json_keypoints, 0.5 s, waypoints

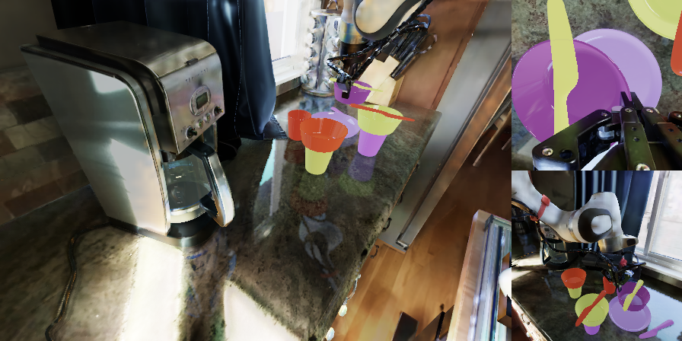R 556 -224 149, 3 -25 -97, -7 97 -25, 2. Camera 270 537 428, 52 -60 -61, -75 -66 1
{"arm": {"points": [552.2, -194.5, 265.2, 557.0, -235.3, 151.9, 555.4, -213.7, 146.2]}}

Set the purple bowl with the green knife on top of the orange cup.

{"arm": {"points": [607.3, -82.3, 278.3, 619.7, -119.5, 164.4, 613.4, -101.1, 159.5]}}
